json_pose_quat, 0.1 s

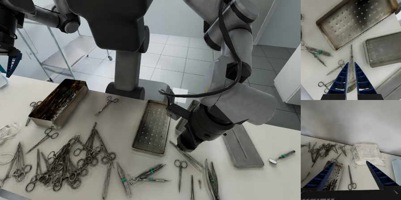R 338 -313 231, 78 21 -59, 28 -96 3, 101. L 340 379 59, -13 -22 -97, -87 50 0, 18. Camera 620 328 536, -69 -18 -71, -25 97 0
{"right": {"position": [0.338, -0.313, 0.231], "rotation": [0.051, -0.882, -0.133, -0.449], "gripper": 0.101}, "left": {"position": [0.340, 0.379, 0.059], "rotation": [0.111, 0.497, -0.858, 0.066], "gripper": 0.018}}

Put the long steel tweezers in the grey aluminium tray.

{"left": {"position": [0.340, 0.379, 0.055], "rotation": [0.111, 0.492, -0.861, 0.065], "gripper": 0.017}}
